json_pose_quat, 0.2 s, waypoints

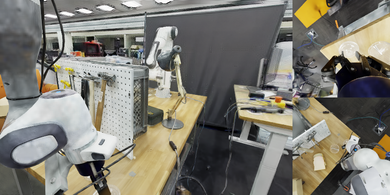R 395 -190 44, 20 -11 -97, 45 89 0, 52. Camera 150 -471 467, 83 46 -30, 49 -87 3
{"arm": {"position": [0.395, -0.190, 0.044], "rotation": [0.112, 0.230, 0.966, -0.028], "gripper": 0.052}}

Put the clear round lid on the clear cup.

{"arm": {"position": [0.397, -0.191, 0.037]}}
